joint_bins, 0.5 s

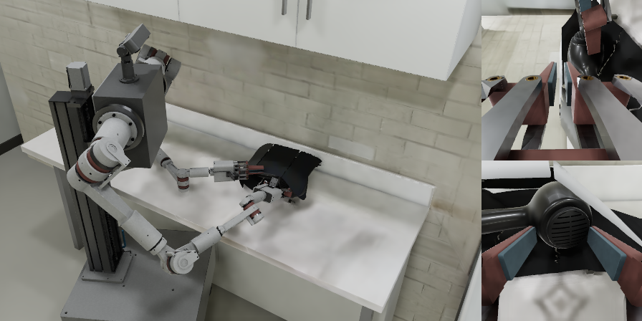R joints 135 -81 -144 -72 71 32 -33, 550 123 59, 43 82 -37, 89 -46 -1, 63. L joints -63 -96 145 -102 115 61 0, 447 147 120, 98 18 0, 0 0 -100, 9. Camera 539 -1497 1290, -9 82 -56, 99 10 0

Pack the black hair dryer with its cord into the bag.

127 131 133 117 118 136 139 210 129 126 128 128 126 127 130 106
